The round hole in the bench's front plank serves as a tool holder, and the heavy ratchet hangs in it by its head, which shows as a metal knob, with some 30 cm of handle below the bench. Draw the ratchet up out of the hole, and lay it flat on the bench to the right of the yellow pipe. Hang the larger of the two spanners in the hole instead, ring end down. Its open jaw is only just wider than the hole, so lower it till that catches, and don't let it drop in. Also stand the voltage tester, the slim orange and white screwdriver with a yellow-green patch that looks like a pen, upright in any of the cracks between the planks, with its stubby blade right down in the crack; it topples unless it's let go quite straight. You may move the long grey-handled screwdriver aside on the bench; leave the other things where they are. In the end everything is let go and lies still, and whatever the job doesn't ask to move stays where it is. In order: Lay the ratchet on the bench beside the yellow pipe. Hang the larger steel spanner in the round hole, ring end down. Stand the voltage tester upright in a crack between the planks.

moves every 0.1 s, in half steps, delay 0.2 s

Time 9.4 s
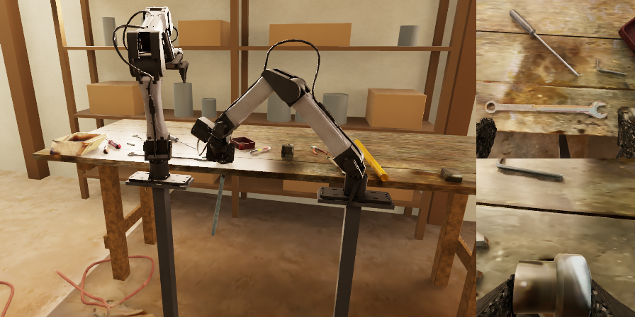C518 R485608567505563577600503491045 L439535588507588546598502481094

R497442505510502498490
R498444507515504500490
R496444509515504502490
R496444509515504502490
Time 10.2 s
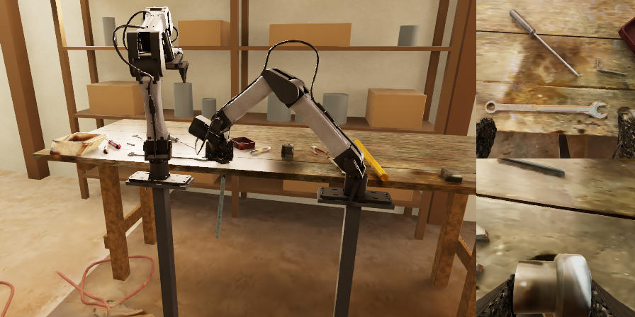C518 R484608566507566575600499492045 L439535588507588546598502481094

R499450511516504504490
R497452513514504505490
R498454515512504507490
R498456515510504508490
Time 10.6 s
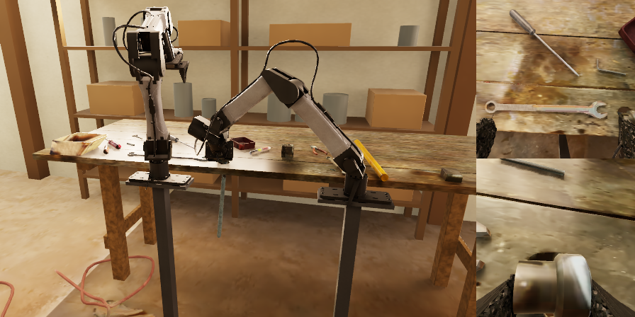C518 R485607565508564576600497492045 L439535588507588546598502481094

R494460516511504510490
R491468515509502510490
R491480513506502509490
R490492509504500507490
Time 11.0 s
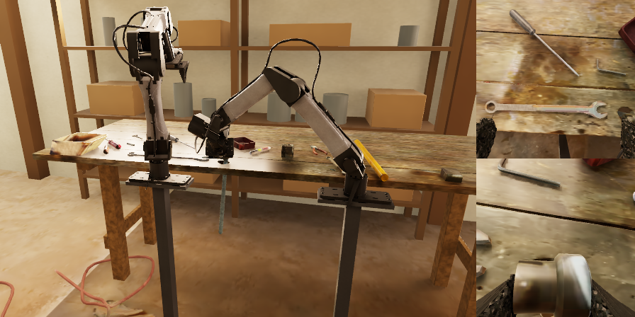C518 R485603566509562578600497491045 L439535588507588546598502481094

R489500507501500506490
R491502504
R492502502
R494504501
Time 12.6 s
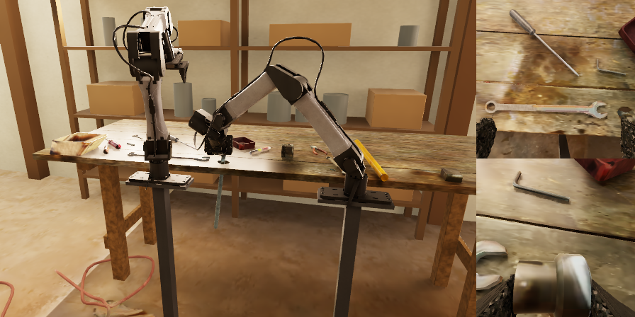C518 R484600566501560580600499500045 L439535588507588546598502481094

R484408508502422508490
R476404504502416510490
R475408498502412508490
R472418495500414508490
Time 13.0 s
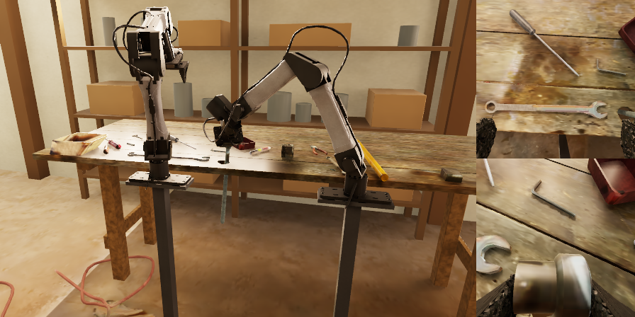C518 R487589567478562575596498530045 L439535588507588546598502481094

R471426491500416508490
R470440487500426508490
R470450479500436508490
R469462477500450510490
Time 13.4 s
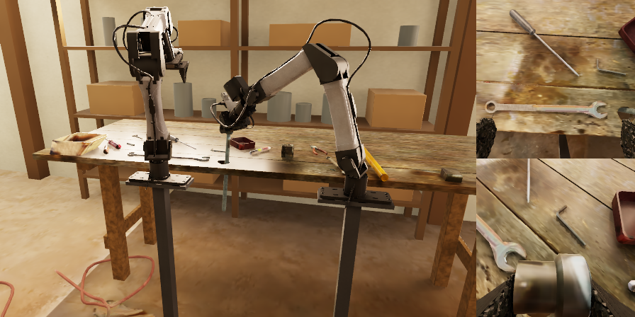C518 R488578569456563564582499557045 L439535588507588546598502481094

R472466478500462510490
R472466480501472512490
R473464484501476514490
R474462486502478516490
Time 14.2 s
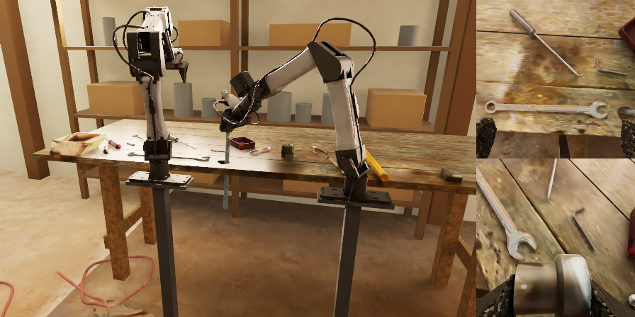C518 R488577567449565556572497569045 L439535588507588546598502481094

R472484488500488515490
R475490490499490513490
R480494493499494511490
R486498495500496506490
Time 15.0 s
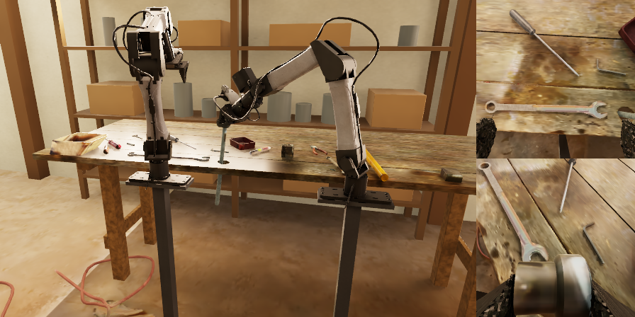C518 R485573566441561553568501573045 L439535588507588546598502481094

R500506502
R500506502
R500504502
R499502502
hold
R499500504
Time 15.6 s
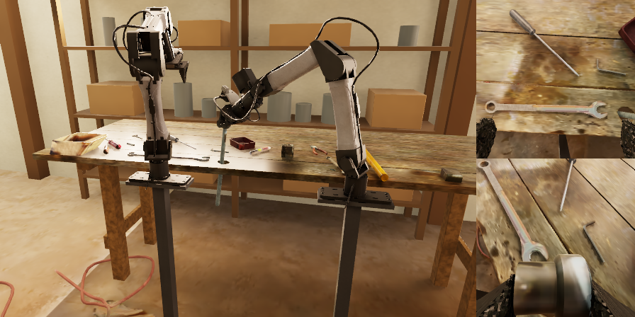C518 R485573566442561553568501573045 L439535588507588546598502481094

R499500504
R501472506
R503444505
R506400509
R509354510500502502490
R514308515503502505490
R520286516506502507490
R529286507505502505490
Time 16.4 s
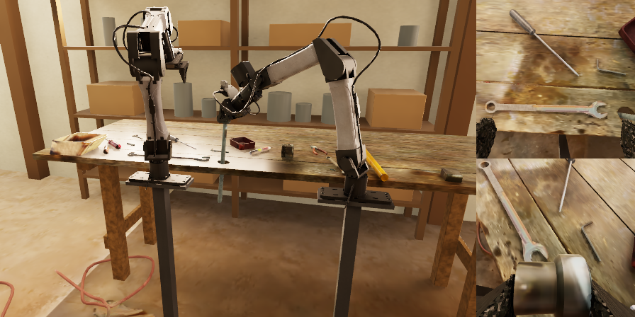C518 R485562568443563552569502573045 L439535588507588546598502481094

R531298499
R540320488498500499490
R547352490494500493490
R590434480486508485490
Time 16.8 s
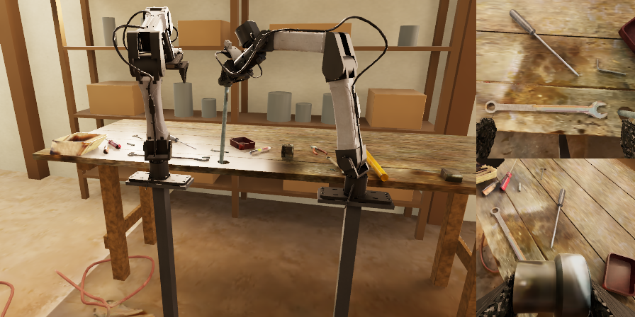C518 R489517570439552559571502571045 L439535588507588546598502481094

R629514465478516477490
R665570450469522468490
R686564437470526472490
R692520442482528484490
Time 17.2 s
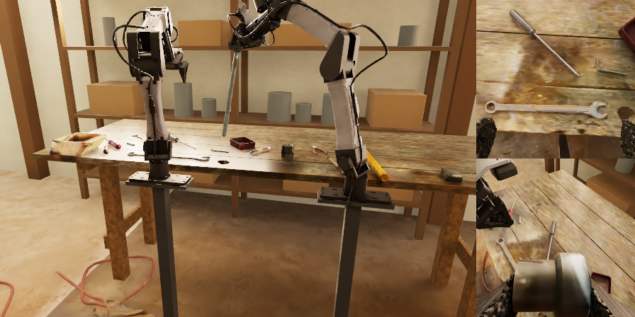C518 R503509568443554562575503566045 L439535588507588546598502481094

R686482451495530495490
R681476467502534500490
R676496477499532496490
R669526484490530492490
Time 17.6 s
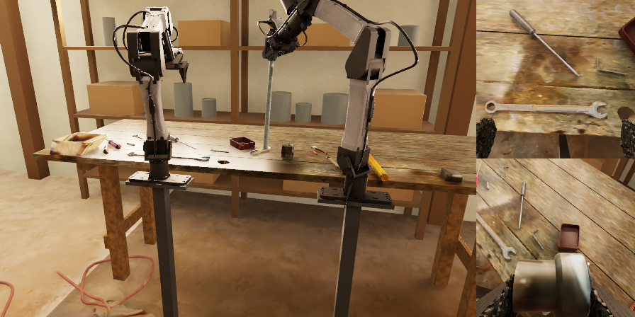C518 R535507562458559569586503550045 L439535588507588546598502481094

R661542491483528490490
R654548490481524490490
R648546483482520492490
R646540474483514496490
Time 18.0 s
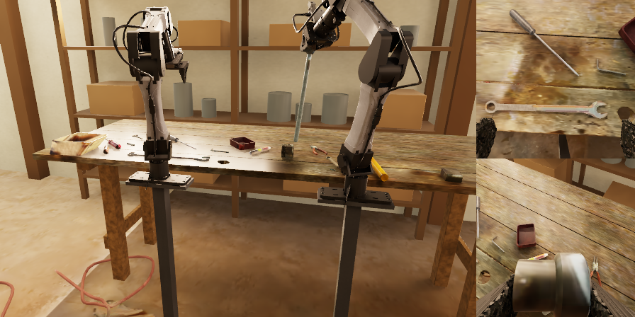C518 R571506561480558579597502523045 L439535588507588546598502481094

R640534467485510498490
R633532463484506502490
R624532461484502504490
R620528460485500508490
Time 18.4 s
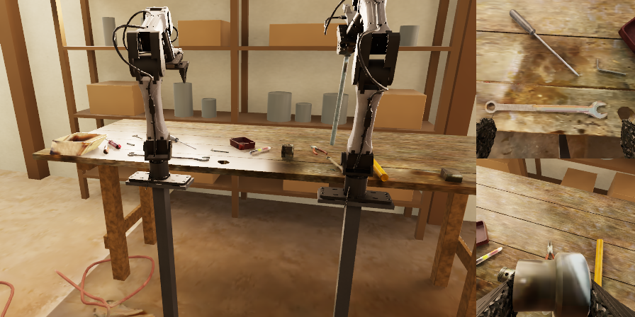C518 R599508558499560580600499502045 L439535588507588546598502481094

R619526466486496512490
R621528474487494514490
R620534476489494515490
R604552480486490520490
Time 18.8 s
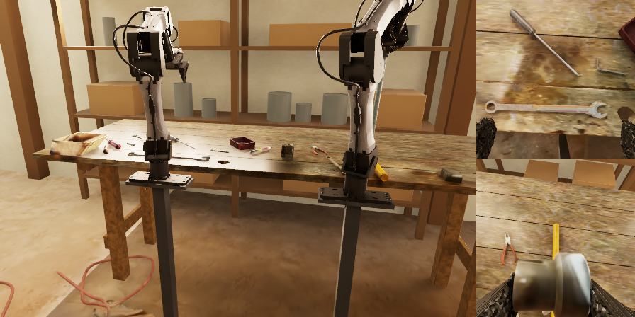C518 R627508549516562577599495484045 L439535588507588546598502481094

R590566481487488524490
R567582489484484527490
R552592493485484531490
R529584499487482530490
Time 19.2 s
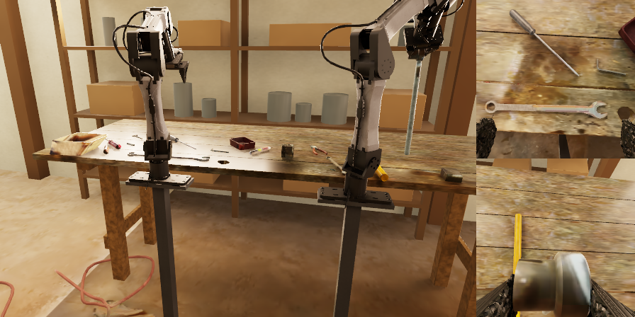C518 R651513543523566571597491477045 L439535588507588546598502481094

R513574501491484529490
R493556504495484528490
R481544507497484528490
R476542510497486530490
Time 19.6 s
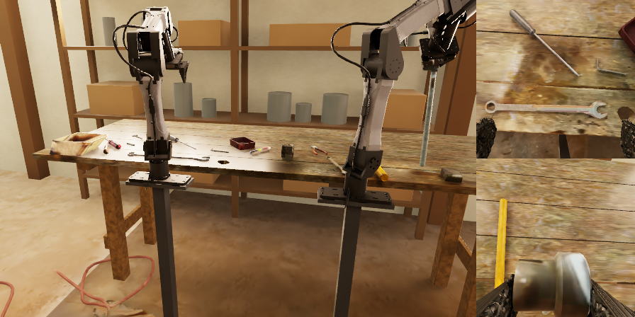C518 R659520542522570567597490478045 L439535588507588546598502481094

R476542510497486530490
R476540510499488529490
R475540508499488529490
R473536509499488529490
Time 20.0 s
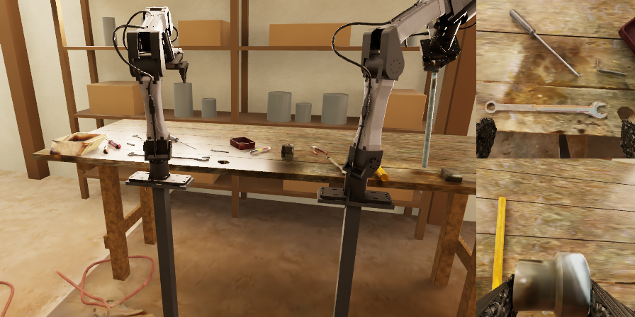C518 R659520542522571567597490479045 L439535588507588546598502481094

R468528504501490527490
R463516499500492523490
R462506495501496518490
R467502494500498515490
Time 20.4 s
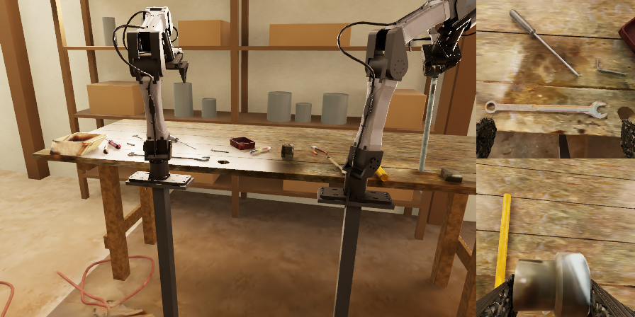C518 R660525543514572568599496483045 L439535588507588546598502481094

R476500494499500511490
R484500494500500506490
R490498494
R495498497
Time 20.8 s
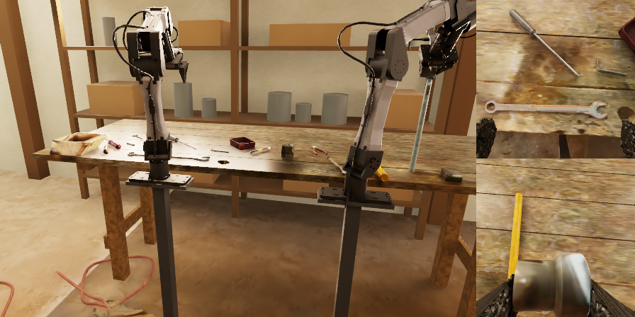C518 R656525543509573568599502485045 L439535588507588546598502481094

R495498497
R496498499
R496498499
R496498499
R496498499
R498498499
R498498499
R498498499
R498498499
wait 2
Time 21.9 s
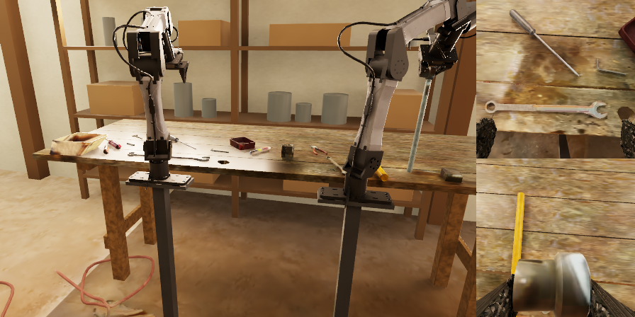C518 R656525543509573568599502484045 L439535588507588546598502481094

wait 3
R503514514495500503490
R505526528492500502490
R509538545488502503490
R517550558483504504490
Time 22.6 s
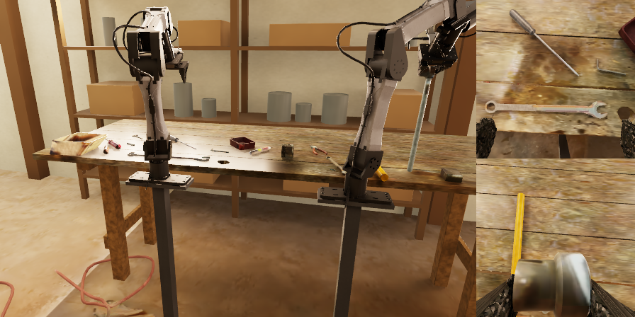C518 R655525543509573568599502485045 L439535588507588546598502481094

R528550569480506501490
R542558578476508502490
R558570591475510500490
R563572602476512496490
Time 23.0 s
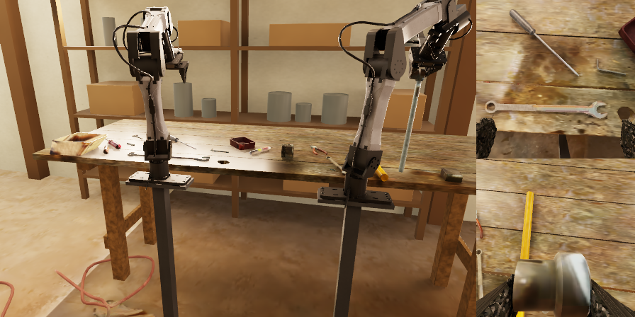C518 R651529553503577564599505489045 L439535588507588546598502481094

R560578607480514495490
R558586609482512492490
R563604612484512492490
R568618613483514490490
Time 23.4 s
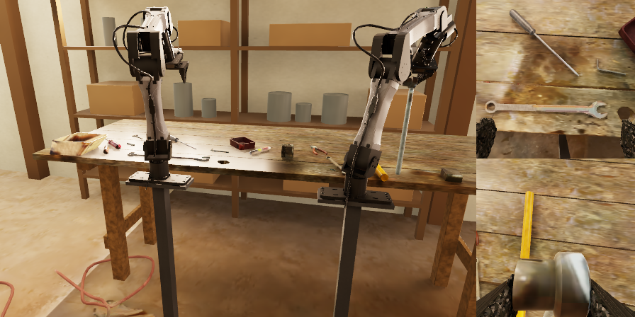C518 R653537568501581559599507489045 L439535588507588546598502481094

R568632605481514490490
R569644596479514489490
R570656583476514485490
R568662576475512484490
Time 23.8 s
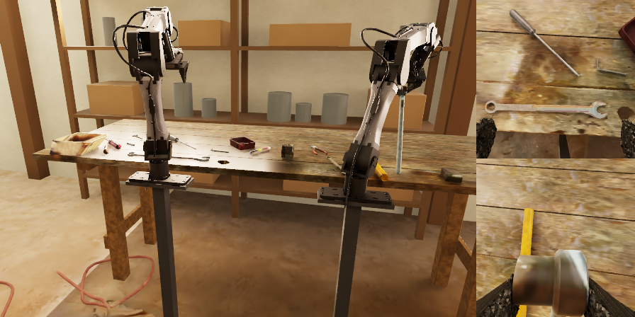C518 R655548586498580560599511490045 L439535588507588546598502481094

R566666566475512484490
R563668561475510484490
R557670554473510484490
R552666551473508482490
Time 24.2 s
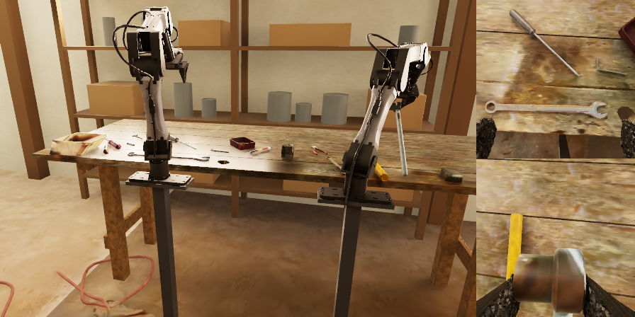C518 R658566597498584555599511487045 L439535588507588546598502481094

R548652542475506482490
R546634534479506481490
R546610526483506480490
R545592522486506479490
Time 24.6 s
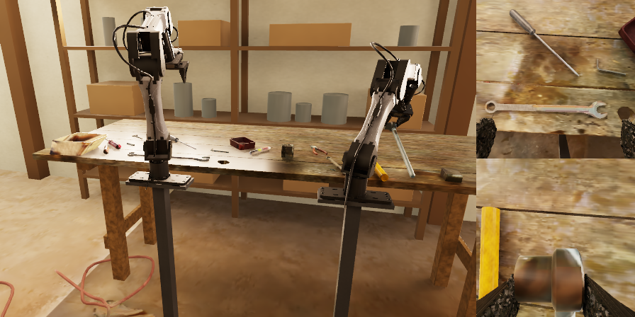C518 R659587603496589546598512486044 L439535588507588546598502481094

R544584518486504479490
R539582517487504481490
R537580515487502481490
R534576514487502481490
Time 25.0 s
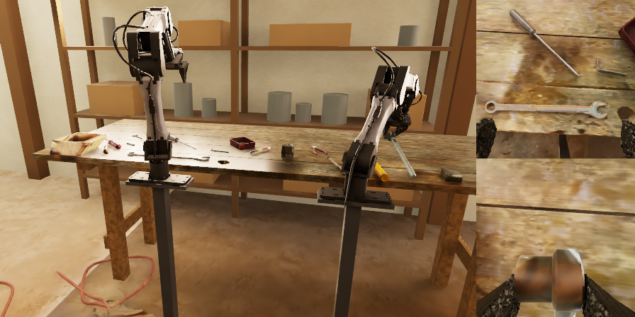C518 R661596604497590544598511484044 L439535588507588546598502481094

R533560510489502480490
R533548510489502480490
R533540508491502480490
R533538508491502480490
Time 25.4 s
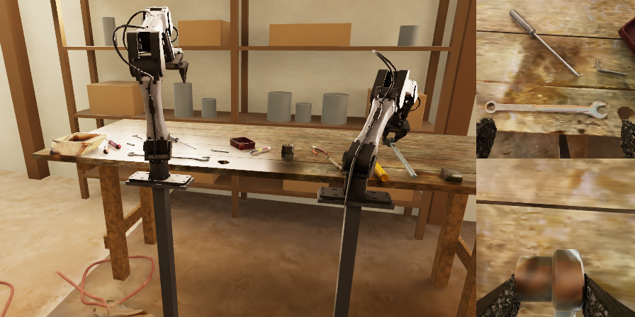C518 R661601605497591542598511484044 L439535588507588546598502481094

R531538507491502482490
R531538507491502482490
R528534505491502482490
R523524502492502485490
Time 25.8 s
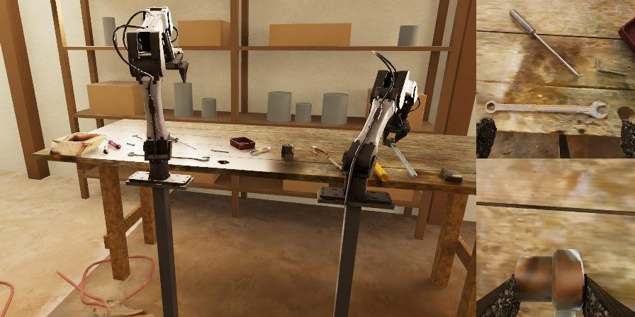C518 R662602605499591541598509484044 L439535588507588546598502481094

R518512499495502487490
R513512495494502493490
R506510490495500497490
R501510489
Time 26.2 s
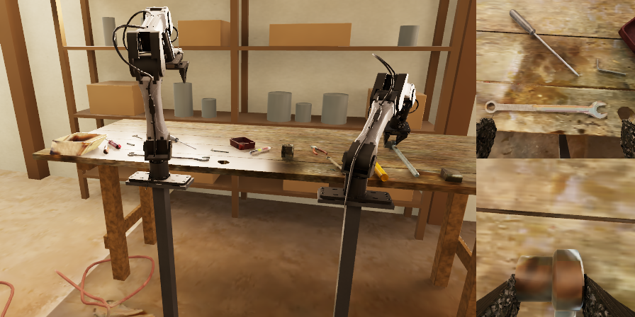C518 R665604607505591541599502483044 L439535588507588546598502481094

R500510490
R498508490
R498510490
R498508490
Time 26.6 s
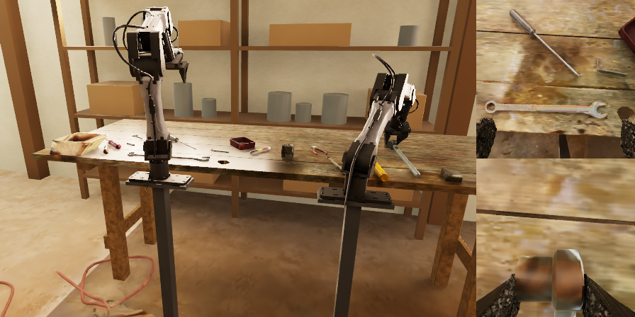C518 R665604607505591541599501484044 L439535588507588546598502481094

R498508490
R498508490
R496508493
R494508493
R494508493
R496508493497502503531
R496508493497502503531
R494508493497502503527
R491510490495502505500
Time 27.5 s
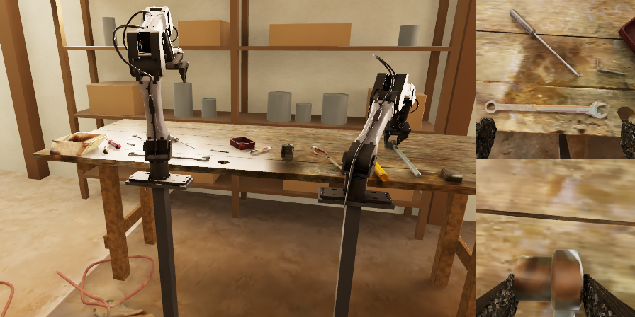C518 R665604607506591541599500485073 L439535588507588546598502481094

R493510489495504505500
R493510489495504505500
R491484482495504505500
R489460474495502503500
R487424464495502503500
R485388458
R458360455506492500500
